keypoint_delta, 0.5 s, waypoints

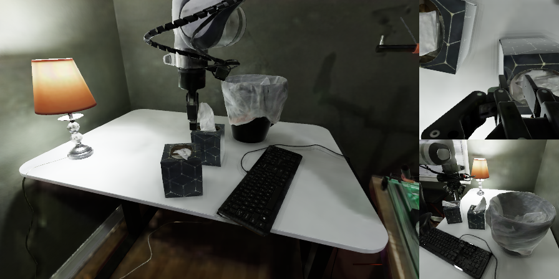R -51 234 590, -1 100 2, 3 2 -100, 25. Camera 431, 0 44 90, 100 1 0

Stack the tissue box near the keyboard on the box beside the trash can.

R472505501499501497504499489
